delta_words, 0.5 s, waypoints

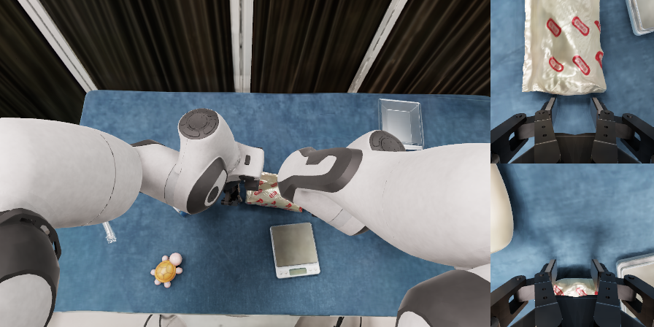R 171 830 248, -19 98 3, -13 0 -99, 42. L -16 832 275, 19 98 -3, -16 0 -99, 42. Camera 856, 0 92 38, 100 0 0

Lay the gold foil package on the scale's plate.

R left 17 away 4 cw 1 close 1 L right 18 down 1 near 1 tipaway 0
